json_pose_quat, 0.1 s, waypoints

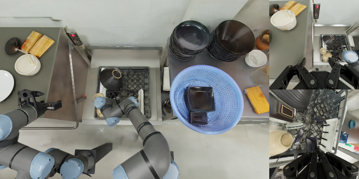R 410 14 169, 7 -40 -91, 16 -90 41, 5. L 367 358 559, 47 2 -88, 2 -100 -1, 88. Camera 229 -89 1268, 29 1 -96, 2 -100 -1
{"right": {"position": [0.410, 0.014, 0.169], "rotation": [0.207, 0.974, 0.084, 0.017], "gripper": 0.005}, "left": {"position": [0.367, 0.358, 0.559], "rotation": [0.007, -0.970, -0.009, -0.242], "gripper": 0.088}}

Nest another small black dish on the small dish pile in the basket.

{"right": {"position": [0.400, -0.022, 0.264], "rotation": [0.165, 0.974, 0.153, -0.005], "gripper": 0.000}}
